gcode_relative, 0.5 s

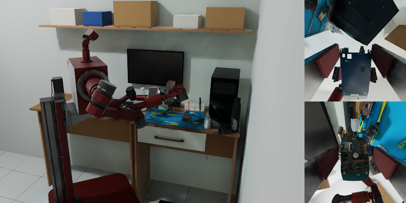R 553 74 196, 7 86 -50, -30 -46 -83, 63. L 584 108 166, 69 -71 14, 32 47 83, 55. Camera -252 -1654 848, 35 87 -34, 93 -38 0

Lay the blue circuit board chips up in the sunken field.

T1 G91 G1 X0.0 Y0.2 Z0.2 A0.0 B0.0 C0.0 S43.1
T2 G91 G1 X0.0 Y0.0 Z0.0 A0.2 B-0.2 C0.0 S42.5
